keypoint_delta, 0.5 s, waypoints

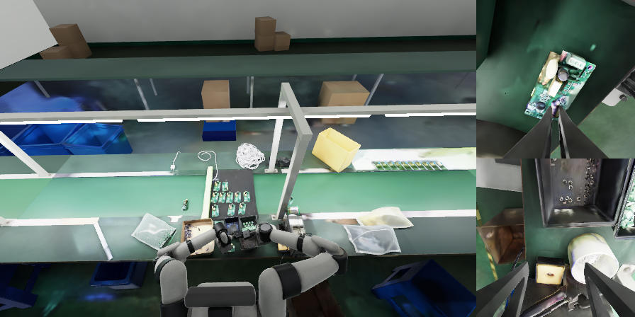R 129 1093 431, 9 100 1, -12 0 99, 59. L -98 1188 410, 1 100 0, 51 0 -86, 7. Camera 1213, -1 71 70, 100 1 0

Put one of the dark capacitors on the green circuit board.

R500500500501500496500500505 L499510498497499505503499495
